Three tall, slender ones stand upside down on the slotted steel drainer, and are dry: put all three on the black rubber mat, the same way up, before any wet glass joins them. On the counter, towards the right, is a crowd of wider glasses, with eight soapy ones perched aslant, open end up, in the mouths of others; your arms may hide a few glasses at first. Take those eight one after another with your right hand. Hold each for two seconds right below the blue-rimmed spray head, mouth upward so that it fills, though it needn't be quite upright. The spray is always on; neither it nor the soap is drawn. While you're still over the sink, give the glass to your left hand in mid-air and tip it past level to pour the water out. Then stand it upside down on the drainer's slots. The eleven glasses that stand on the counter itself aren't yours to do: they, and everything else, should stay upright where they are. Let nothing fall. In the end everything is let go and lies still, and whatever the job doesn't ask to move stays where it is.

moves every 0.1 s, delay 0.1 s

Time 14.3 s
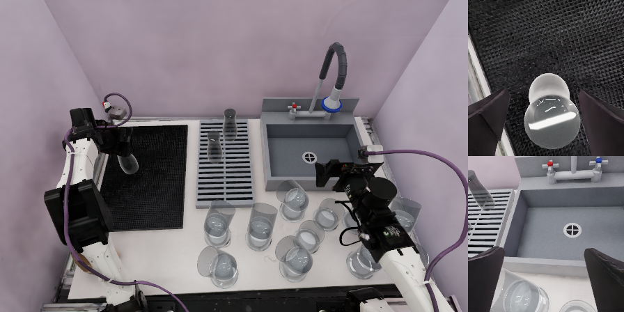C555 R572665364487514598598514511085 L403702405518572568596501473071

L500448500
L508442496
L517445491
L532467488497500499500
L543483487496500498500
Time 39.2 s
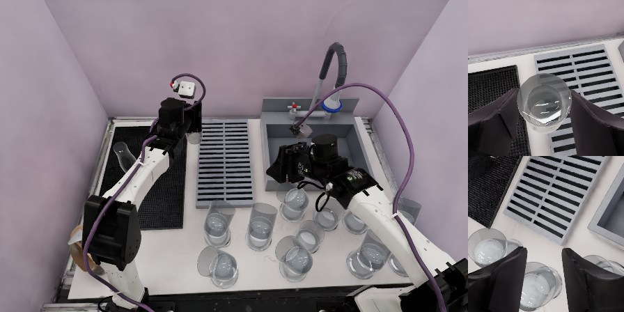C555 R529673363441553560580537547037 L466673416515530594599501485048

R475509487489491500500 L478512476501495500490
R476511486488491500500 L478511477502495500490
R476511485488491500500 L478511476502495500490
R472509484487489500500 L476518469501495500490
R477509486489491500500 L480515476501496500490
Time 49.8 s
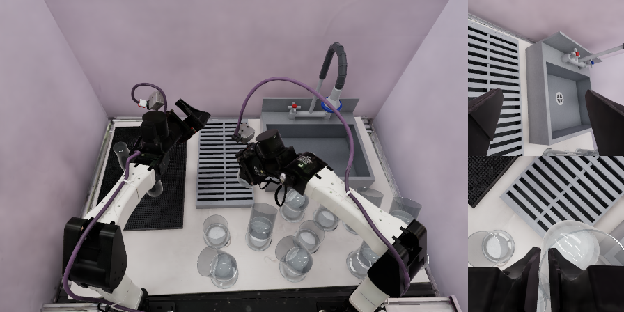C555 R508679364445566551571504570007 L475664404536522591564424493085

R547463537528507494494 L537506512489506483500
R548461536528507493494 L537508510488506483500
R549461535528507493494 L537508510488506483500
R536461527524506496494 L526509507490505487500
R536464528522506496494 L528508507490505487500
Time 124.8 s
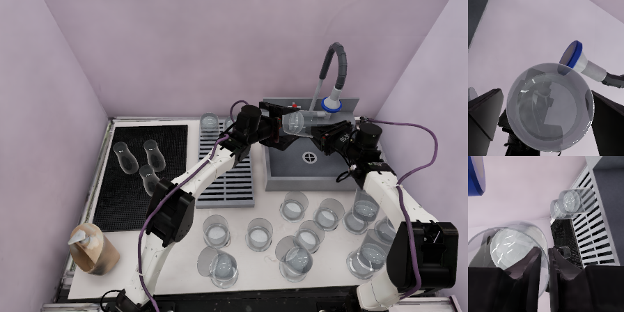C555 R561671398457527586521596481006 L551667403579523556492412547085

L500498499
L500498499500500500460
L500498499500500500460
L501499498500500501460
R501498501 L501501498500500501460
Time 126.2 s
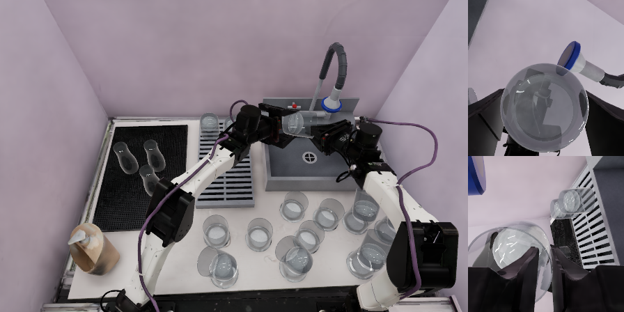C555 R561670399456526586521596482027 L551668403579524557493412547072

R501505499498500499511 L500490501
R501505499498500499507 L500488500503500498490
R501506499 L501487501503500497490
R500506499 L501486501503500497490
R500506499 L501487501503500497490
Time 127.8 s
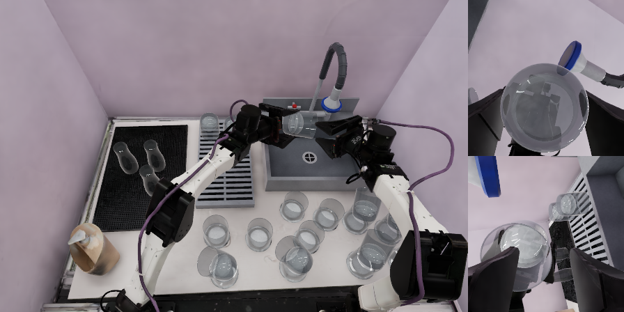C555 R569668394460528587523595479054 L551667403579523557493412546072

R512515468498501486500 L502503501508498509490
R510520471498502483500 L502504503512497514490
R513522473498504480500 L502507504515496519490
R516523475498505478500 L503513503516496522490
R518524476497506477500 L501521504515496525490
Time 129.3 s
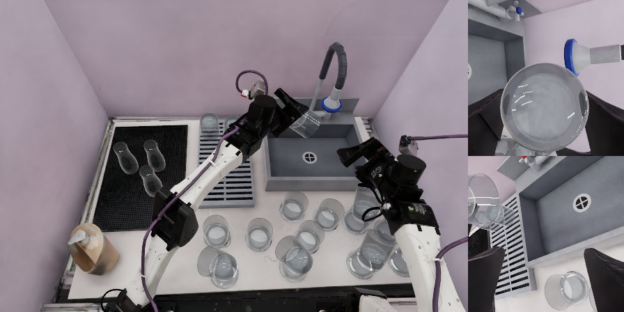C555 R587666367496536593578560481085 L550658404560525576548413491072

R521529470491505477500 L488545506508496535490
R521530469490505477500 L483546507507496535490
R522530468490505477500 L478547509506495536490
R520531469489505478500 L467549514505493535490
R520531471489505479500 L458550517504491534490
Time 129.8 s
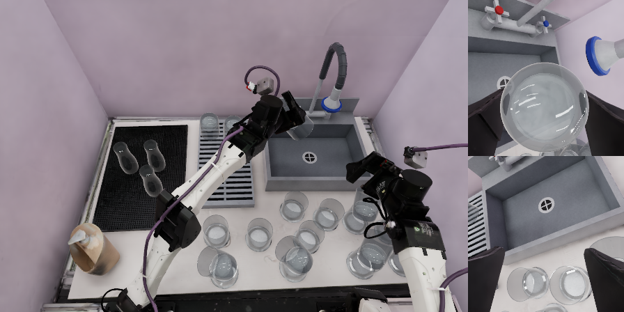C555 R593667356510536593590537476085 L546661405549529582573434480072

R516530478489504484500 L461547515502492528490
R514533480488504485500 L455540513501491526490
R513536481488504485500 L448522514504490524490
R511537482488503486500 L448507514506490520490
R510540483488504485500 L444501512507490519490
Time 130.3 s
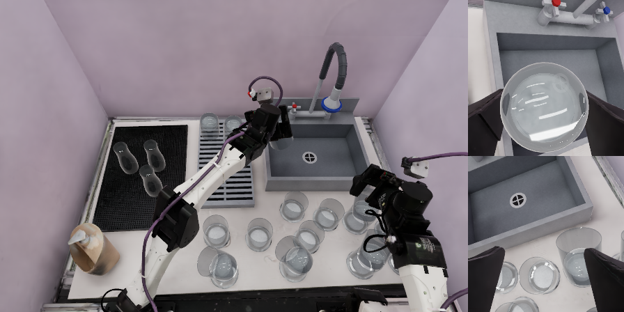C555 R598670349521538590594518471085 L536677408534541585590460483072

R510540485488504484500 L444504510507490519490
R509541486488504485500 L447511506504491519490
R512541488489505485500 L446517505503491521490
R513539490491505485500 L446521504502491521490
R512537492492505486500 L447523503501491521490
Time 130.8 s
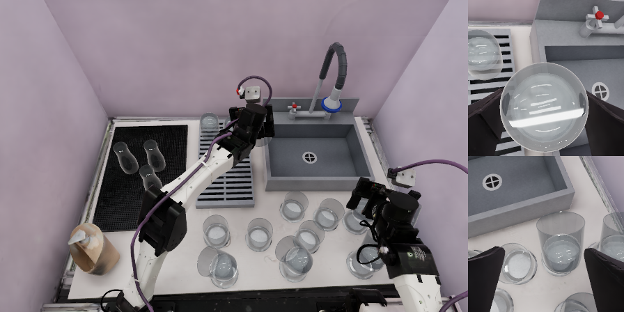C555 R600679344528541586595500469085 L520677410520539590597479487072

R512533498494504488500 L454525504500492518490
R512526502496504491500 L463525506501493514490
R511523504497503493500 L470525505500494512490
R510521504497503494500 L475526503499495510490
R509520504497503495500 L477522502499495509490
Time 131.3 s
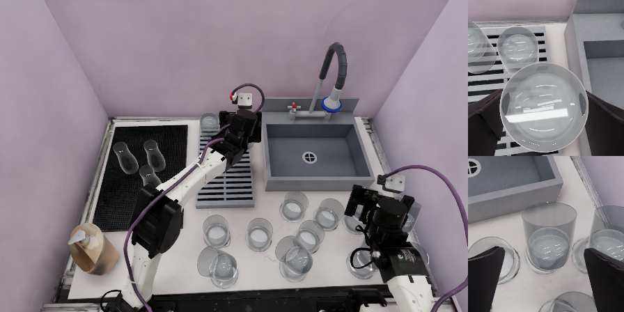C555 R602686343534541584594488468085 L509683411510540591599493492072

R507520504497502496500 L480520503499495507490
R507520503497502497500 L482521503499495506490
R507519502497502498500 L483521503499496505490
R507519502497503498500 L484523503498496505490
R507519502497502499500 L484526502497496506490
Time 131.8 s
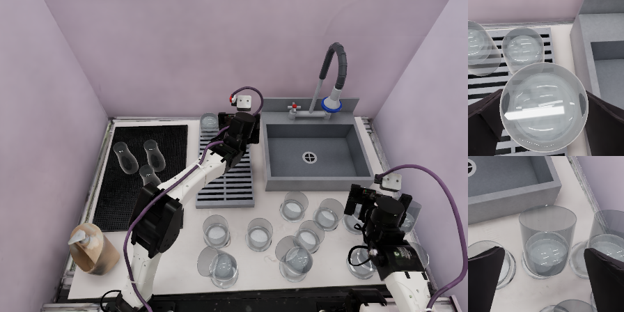C555 R603687345536540584593485468085 L508685413509538592600496492072

R505519501497502499500 L485524502497496506490
R505518500497502499500 L485524501496496506490
R503518499497501500500 L485525500496496506490
R503517499497501500500 L485526500495496506490
R503517498497501500500 L485526500495496506490
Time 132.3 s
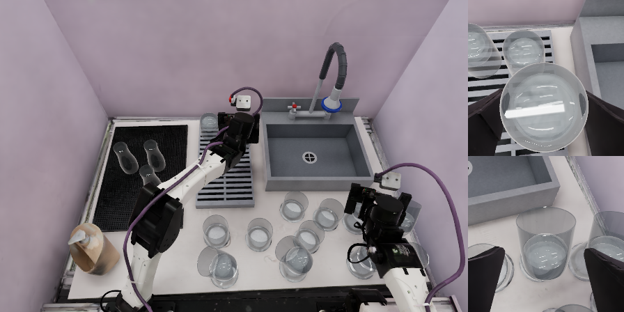C555 R604688346537540584593484467085 L508685413509536593600495492072

R502517498497501500500 L485526499495496506490
R501515498497501500500 L486525499495496506490
R501509499 L490520499496497505490
R501502501 L495513500497498503490
L499511499498500502490
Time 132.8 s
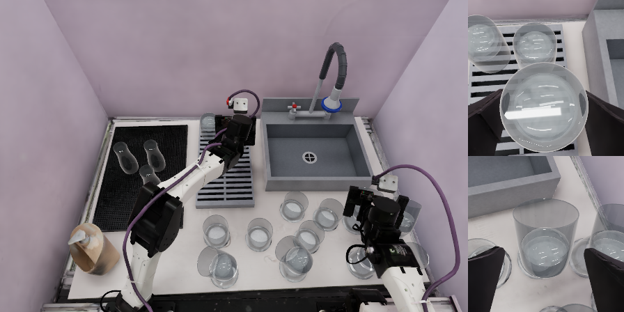C555 R605693345537543582593483467085 L504689413505539592600499496072

L501511499
L501510499
L501508499
L501505499
L501503499
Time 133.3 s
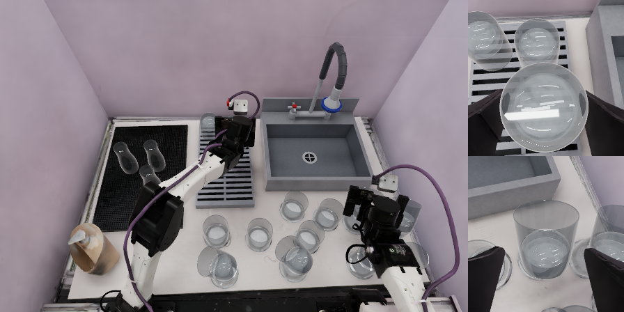C555 R605693346537542583593483467085 L503691413504540592600500496072

hold
hold
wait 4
R502502501 L501504501
R504504503 L501508502
R507509509 L502519507
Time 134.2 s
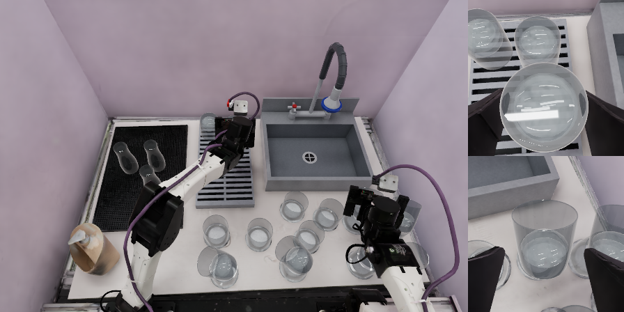C555 R605693346538542582592483466085 L503692413503540591600501496072

R508513515 L503528512
R504511514 L503522512
R503511516501497499500 L502521512502500498490
R503508517502496499500 L502513512504500497490
R504505517503497499500 L504507513506500496490
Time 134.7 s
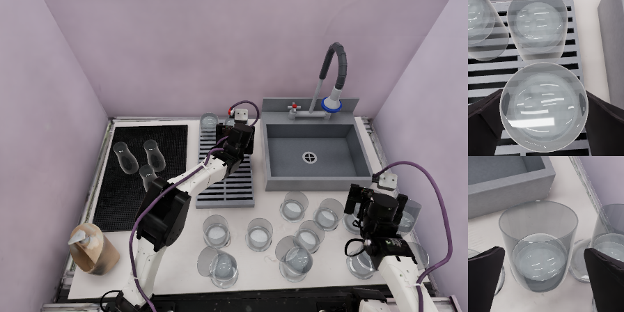C555 R609698349540545580592482464085 L503704414502545589600503496072

R504505515503497499500 L504504512506501496490
R502504513503497499500 L504504509505501496490
R502503512503497499500 L503503508504501496490
R503503511502497499500 L503500508504500496490
R502504510502497499500 L503500508504500497490
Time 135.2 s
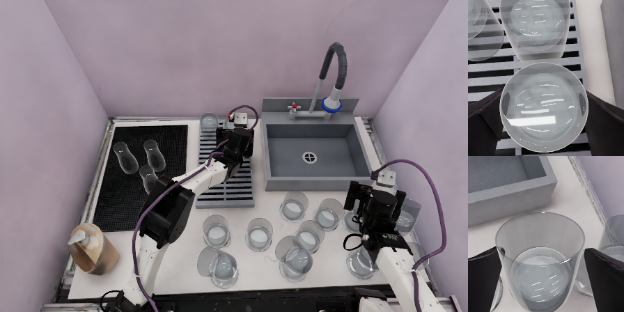C555 R611701353540544580592482464085 L503710416503543590600502496072

R502504509502497499500 L503500507504500497490
R502504509502497499500 L503501506504500497490
R502504509501497500500 L502502505503500497490
R501502507501497500500 L501502504502500498490
R499501504501497500500 L501502503
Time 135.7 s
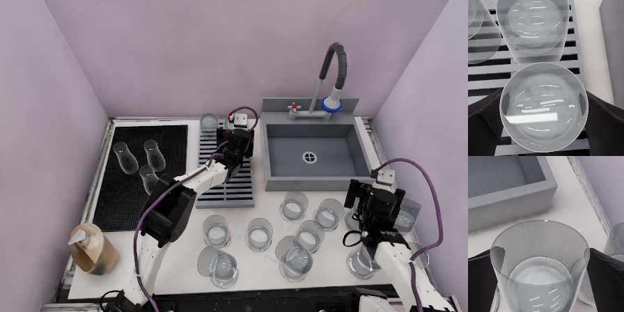C555 R612704356540543581591482464085 L504711417503541591600501496072

R498498503502497499500 L501502503
R498498502501497499500 L500502503
R498499502501497499500 L500501503
R498499502501497500500 L500502502
R498499502 L500501502
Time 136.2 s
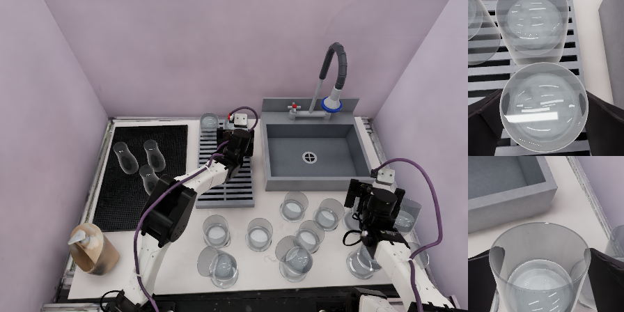C555 R613704357540543581592482464085 L504711418504540591600501496072

hold
hold
hold
hold
hold
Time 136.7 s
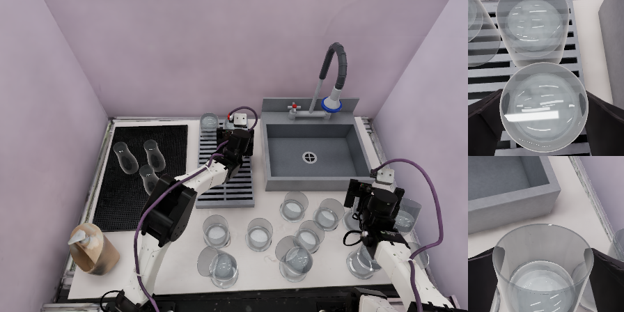C555 R612704357538542582592482466085 L504711418504540592600500496072

hold
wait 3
R501500499500500500460 L500502499500500500514
R501500499500500500460 L500501499500500500514
R500500499500500500460 L500501500500500500514
R500500499500500500460 L500503499
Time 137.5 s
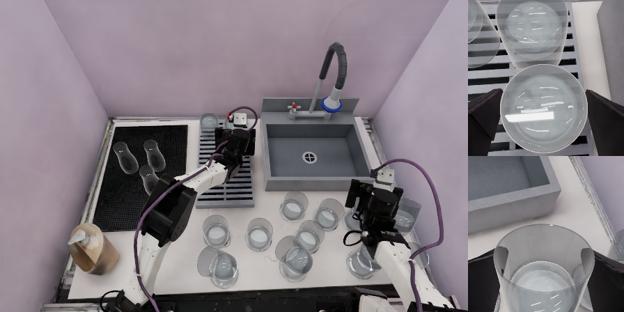C555 R612704357538542582593483466078 L504710419504539592600499496084

R500500499500500500460 L499504498
L499504498
L499504498
L499504498
L499504498
R500494501501501499490 L500497498499500500500
R500487502503501499490 L500489498500500500500
R500470502509500498490 L500470495501500499500
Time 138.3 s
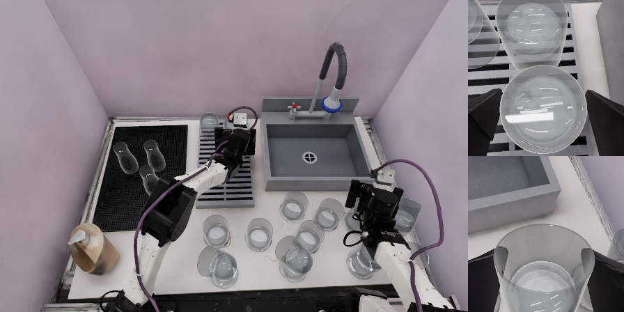C555 R612704357538542583593483466078 L504710419504539592600499496085

R500453501514500497490 L500450491503500498500
R500436500516500497490 L502430485503500497500
R500445502513500498490 L503428487505500496500
R500441502510500498490 L505415483505500494500
R500454505508500499490 L505431489505500495500
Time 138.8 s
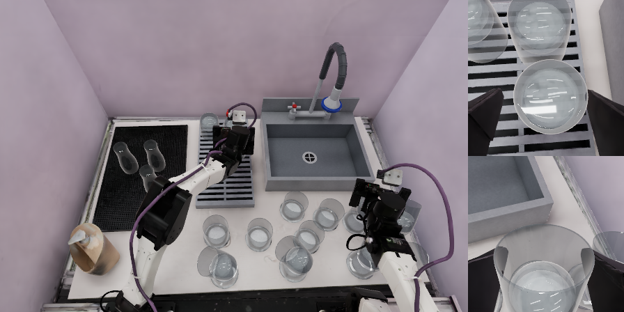C555 R612693355538534586592484465078 L502704416503542591600501496085

R500445513510501498490 L519438483503500490500
R499435521513502498490 L532441479503500485500
R497434534516503497490 L542446476502501482500
R495437543519504497490 L545446476503501481500
R493446547520504498490 L543447478503501480500
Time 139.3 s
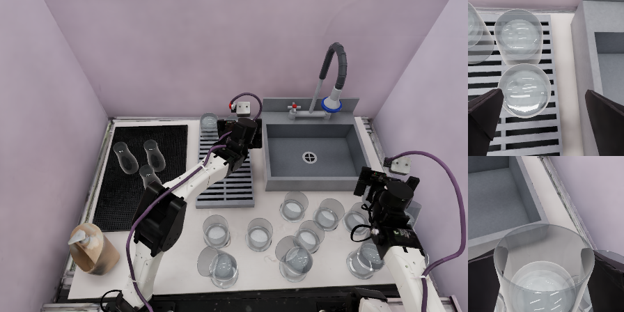C555 R612681359540529587592484463078 L511691411509541591599489495085

R496453538519504499490 L529454484503500484500
R494450540521505500490 L524459487502500484500
R489446544524505501490 L523465488501500483500
R484446551526504501490 L526465488500500481500
R486450543524503502490 L523467490501501484500
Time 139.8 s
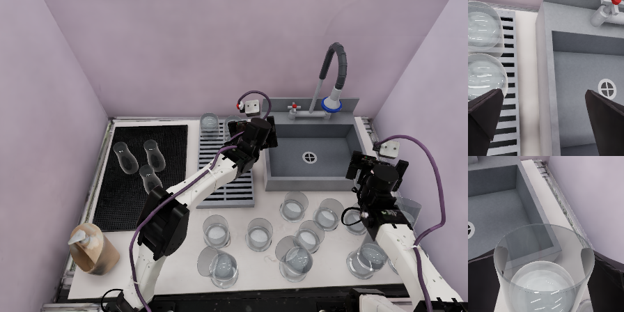C555 R608679372541523588591484461078 L522685406516540590596473495085

R485454540524504503490 L521470493500502483500
R482454539524504504490 L519478495499502483500
R476455546526504505490 L518481498498502481500
R479458538523503505490 L516481498499502484500
R479463535522503505490 L516481500499503484500
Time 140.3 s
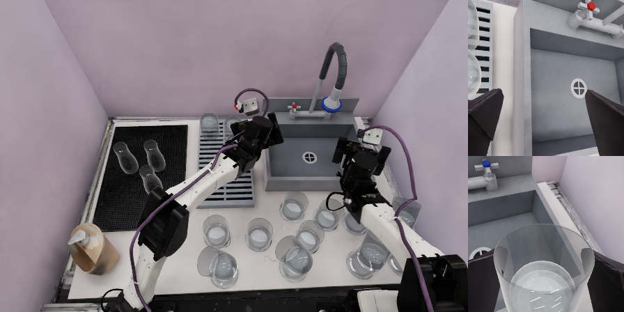C555 R601678386542514590591487460078 L527682405523540589590456497085

R477466533521503506490 L514481502499503483500
R472468539522502507490 L514482505498503481500
R474470534520501507490 L511482506500502484500
R476472535522502509490 L511482508499501483500
R478471536524504511490 L513482507499502481500
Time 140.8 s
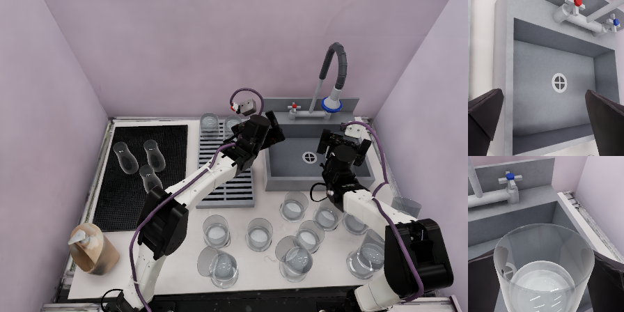C555 R592682397542509591591492459078 L530682404530541586582443498085

R477469540526504513490 L514481507498502480500
R480468531523503511490 L511481506500502484500
R484468526523503512490 L510481506500502485500
R487466523523503512490 L510480505500502485500
R488465525524503513490 L511480505500502485500
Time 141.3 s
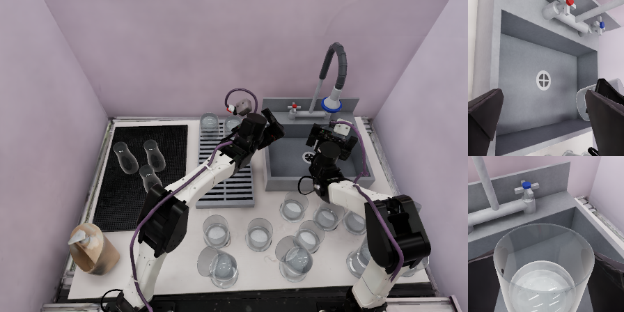C555 R587685407544502590590502456078 L533682406537541583572431502085

R486470524522502512490 L510481505500502486500
R486472520520501511490 L509482505501502488500
R486471517519501510490 L508482505502501490500
R487469515519500510490 L508480505501501488500
R487469514518500510490 L508480505500502487500
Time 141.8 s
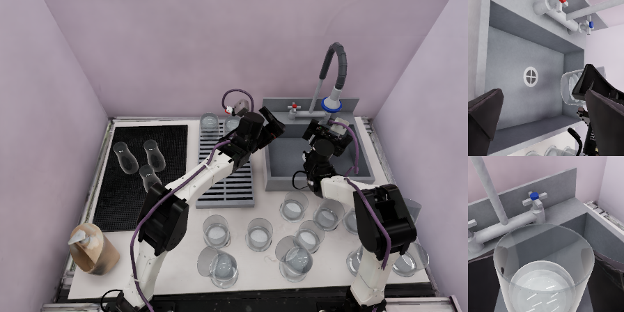C555 R585686413547497588588512454078 L534682406542540581564423504085

R487471514518500509490 L508481506499502485500
R487472514517500509490 L507481506499502484500
R488473512516500508490 L507480505501502487500
R489472509514499507490 L507480504502502490500
R490470507514499506490 L507482502503502494500
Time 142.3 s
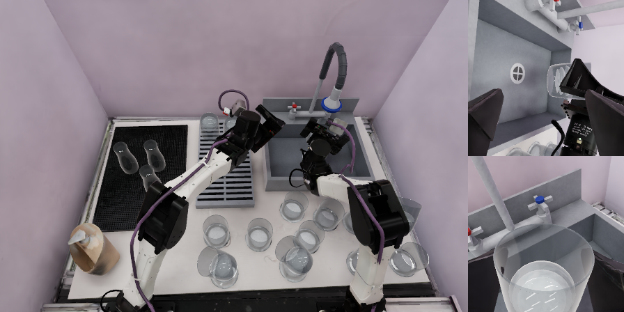C555 R584687416548494587587518453078 L535681407547538579554416508085

R490468506514499506490 L506484502503501496500
R490469506513499506490 L505485502504501496500
R490470506513499506490 L504484503504501497500
R491474506511499505490 L504484502504501497500
R494482504508499504490 L503487502503500498500
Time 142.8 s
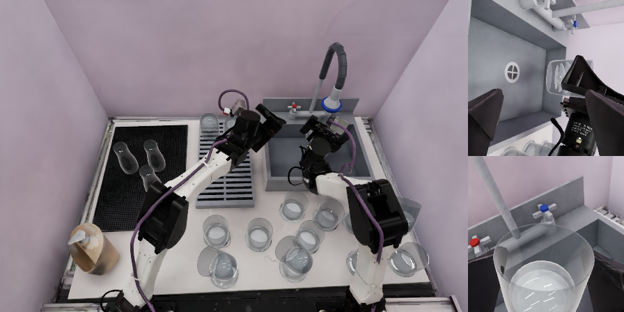C555 R583683417549489587586524454078 L536680407549537579551415508085

R498494501503500502490 L502492501
R501502500 L501497500
R501505500
R500505500
R500504500
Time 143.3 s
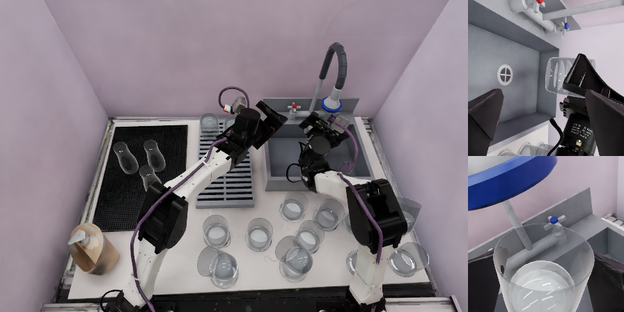C555 R582679417549485586585529456078 L537677408550534580550414505085

R500503500
R500503500
R500503500
R500503500
R500503500
R500502500
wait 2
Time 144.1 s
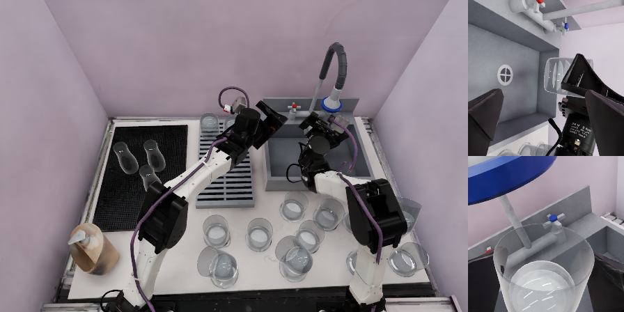C555 R582679417549486586585528456078 L537677408550534580550414505085

hold
hold
hold
L501499501496502493500
L503497502493503486500
L505496501490505480500
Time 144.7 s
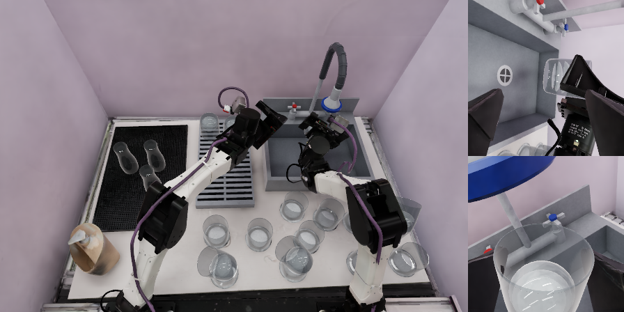C555 R582680417549487586585528456078 L537677408550534580548413507085

L504495503488506476500
L503494504487506475500
L502494503485507475500
L503495500484508475500
L503493498484509475500
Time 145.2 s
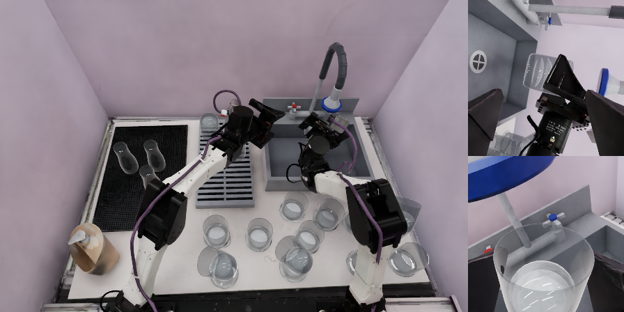C555 R582680417549487586585528456078 L537676410560531574526405519085

L502490498484509475500
L500489498484509475500
L498490497484509476500
L497491497484509477500
L497493496487509482500
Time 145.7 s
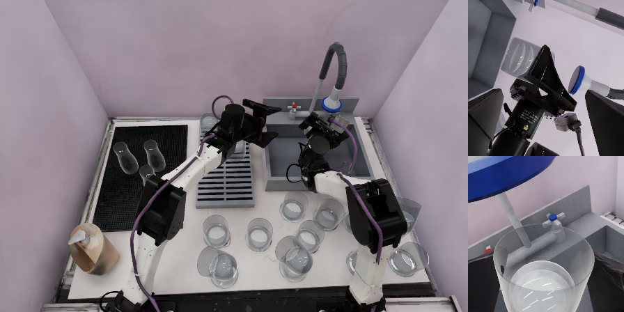C555 R582680417549487586585528456078 L537673410572527564501407537085

L498497496489508486500
L499501496493506491500
L500502496495505494500
L500502496498504496500
L499503497499503498500
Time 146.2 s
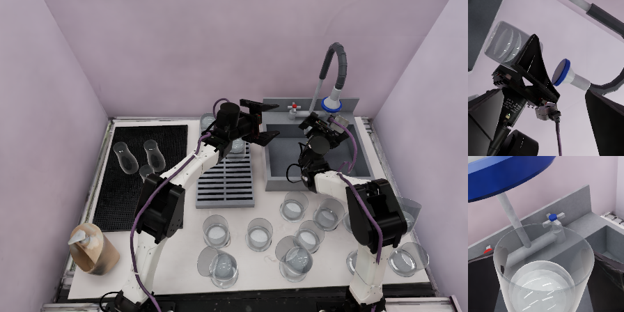C555 R582680417549487586585528456078 L537671410578523559491412546085

R496497497502500502490 L498504498499503498500
R491494494503500505490 L498505498499503499500
R481488486506500511490 L498506498
R473481478509501517490 L498507499
R477480478508501516490 L498507500
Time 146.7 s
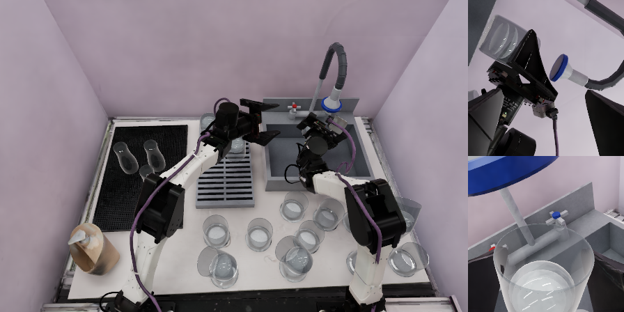C555 R578680417549487586584532457078 L537670410580521557490412546085

R479474473510503518490 L500504500
R483472470511504520490
R488479472509505518490
R487483471508504519490
R489485473508504518490
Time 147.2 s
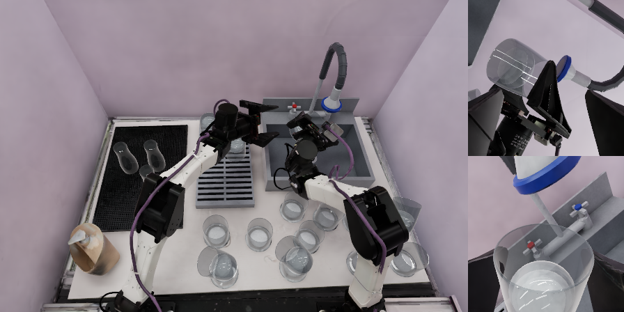C555 R567671409552487585576552462078 L537672410580522556491412547085

R492489474507504517490
R496491479505504514490
R498491483507504516490
R499492486508504518490
R500494489507503516490
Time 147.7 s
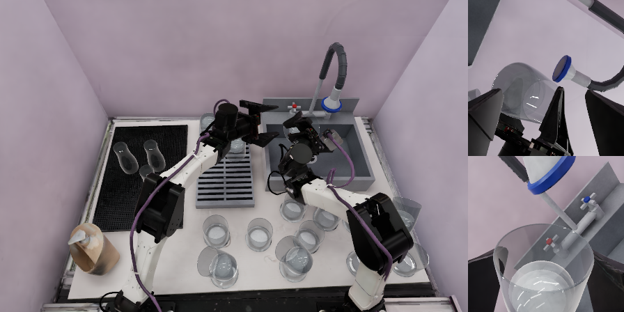C555 R563667403556489582564568465078 L537672410580522556491412547085

R500492491509503518490
R501489494511503520490
R502488495510503518490
R501484496512503519490
R500480496514503521490
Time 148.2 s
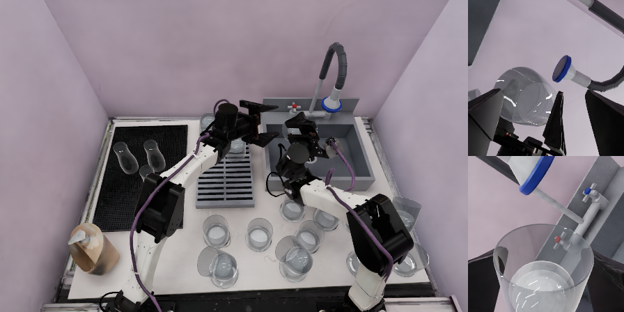C555 R562668402561492579550581470078 L537672410580522556491412547085

R500479496512503517490
R500481496511503515490
R501483496509503512490
R502485496507502509490
R501487496505501507490
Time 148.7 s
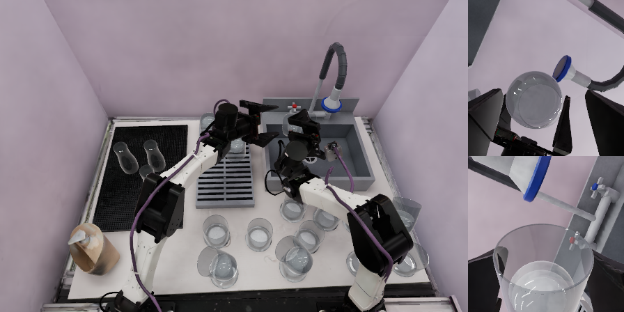C555 R562665402564494577535591478078 L537672410580522556491412547085

R501489497503501505490
R501489497503501504490
R501488496503501503490
R501488496503501503490
R501489497
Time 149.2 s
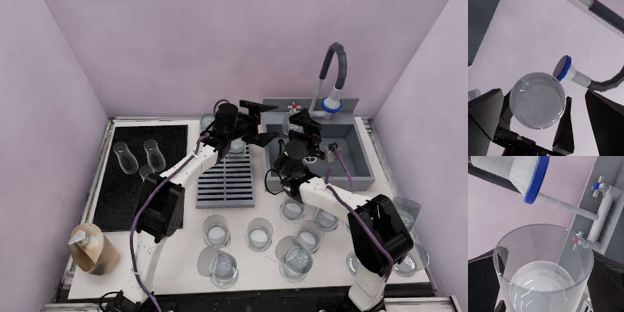C555 R562664401565494576532593480078 L537672410580522556491412547085

R501493498
hold
R500504501
R499506501
R499505501
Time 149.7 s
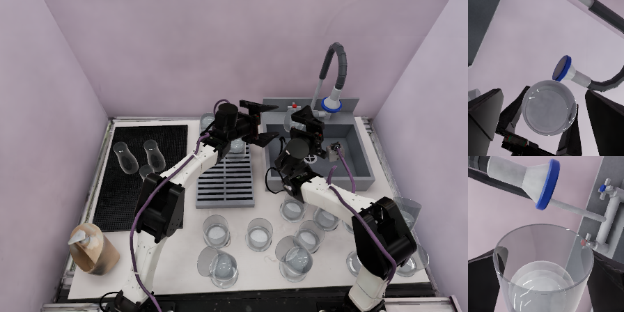C555 R562661400565494575529594482078 L537672410580522556491412547085

R499505501
R499505501
R499505501
R499505501
R499504501
R499504501
R499504501 L505497497
R499504501 L509495495501500499500
R499504501 L518490491503499497500
R500504501 L523487489504499496500
R500504501 L525485489504498495500
R500504501 L522484492504499496500
R500504501 L516485498503498497500
R498503502 L513484500503498497500
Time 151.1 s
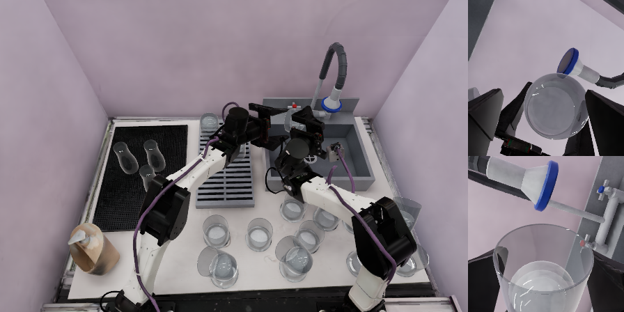C555 R563661400566494575529594482078 L544670406580520556490412546085

R498503502 L514487497501499498500
R498502501 L512493497
L509499499
L506503502497499502500
L507504504496499504500
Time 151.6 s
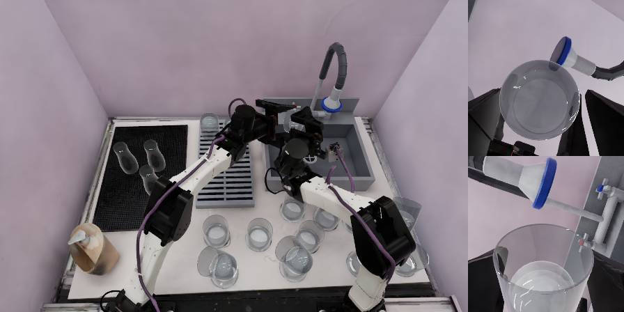C555 R562662401566494575530594482078 L549665404581517556489411543085

L506503504496499504500
L504504502497499504500
L502507500498499503500
L501506500
L501505501
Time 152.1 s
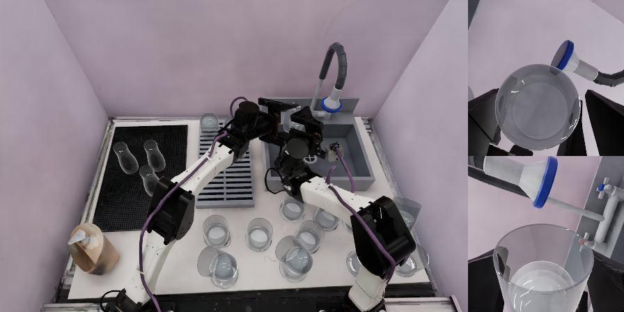C555 R562661401565494575530594482078 L551665405581521555491412546085

L501504501
L501503501
L500503501
hold
hold
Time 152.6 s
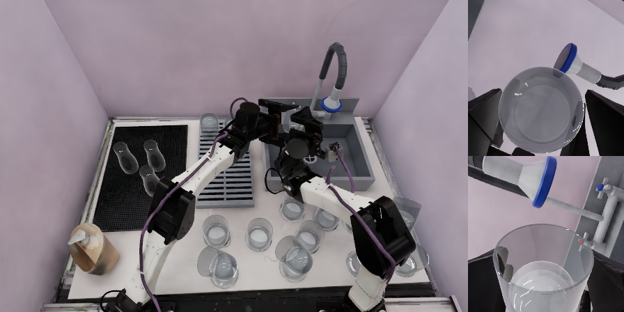C555 R562662401565494575530594481078 L551666405580522556492412546085

hold
hold
L500500500500500500460
L500500500500500500460
L500500500500500500460
L499498501500500499460
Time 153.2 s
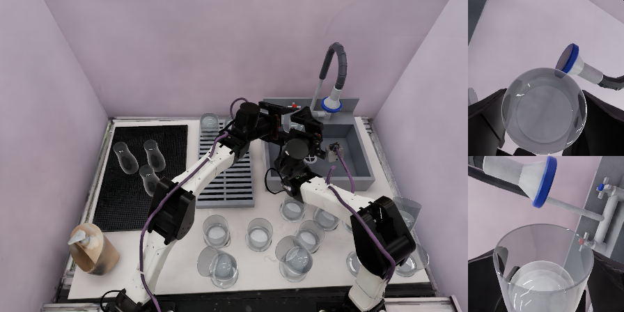C555 R562662401565494576530594482078 L551667405580522556493412546070

L500498500500500499460
L500498500500500499460
L500498500
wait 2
L501498500
R501500500499500499514
R501500500499500500508
